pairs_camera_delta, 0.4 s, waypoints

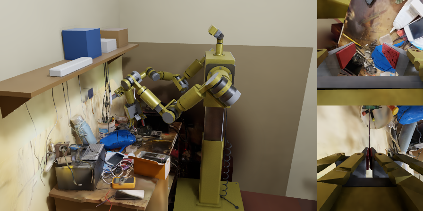R -341 -52 2021, -78 60 -20, 45 31 -83, 2. L -127 135 1776, 16 73 66, -84 46 -30, 60. Camera 928, 0 -94 -34

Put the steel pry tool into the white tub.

R: position x=-6 y=+64 z=+20 rotation rx=-0.3 ry=+0.1 rz=-0.2 grip=-2 | L: position x=+0 y=+0 z=+0 grip=+2
